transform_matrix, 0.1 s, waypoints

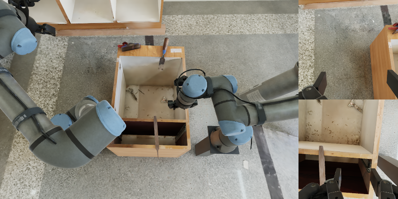R 117 -146 213, 11 1 -99, 7 -100 0, 47. L 377 495 423, 47 -1 -88, 1 -100 2, 88. Camera -214 10 1065, 40 0 -92, 2 -100 1
right matrix: 0.991 0.073 0.112 0.117 0.072 -0.997 0.013 -0.146 0.113 -0.004 -0.994 0.213; gripper: 0.047
left matrix: 0.884 0.007 0.466 0.377 0.015 -1.000 -0.012 0.495 0.466 0.017 -0.884 0.423; gripper: 0.088

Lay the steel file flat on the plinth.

right matrix: 0.995 0.082 0.053 0.079 0.082 -0.997 0.003 -0.097 0.053 0.002 -0.999 0.178; gripper: 0.046
